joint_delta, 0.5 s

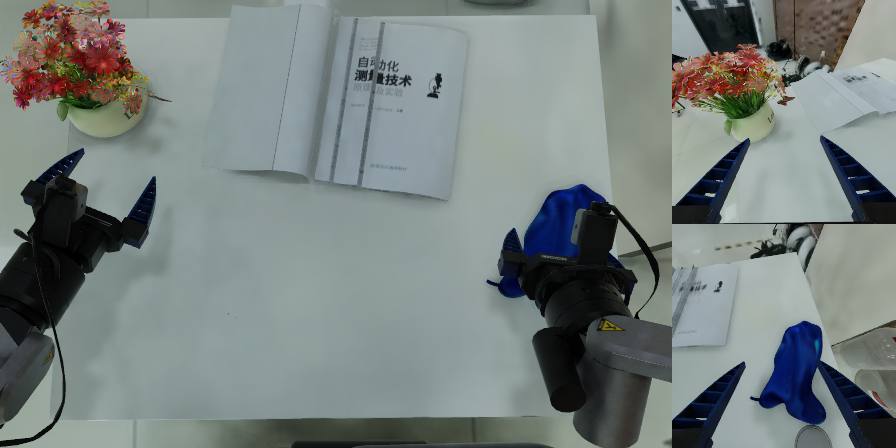R joints -24 -71 65 -131 1 67 8, 339 -270 84, 64 -7 -77, -17 -98 -4, 102. L joints -5 63 -38 -88 -125 14 -87, 449 318 89, 86 -34 -39, -38 -92 -3, 102. Camera 172 23 1043, 21 0 -98, -2 -100 0

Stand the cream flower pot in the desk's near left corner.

R451549419508242662520500 L560166811564500405747501
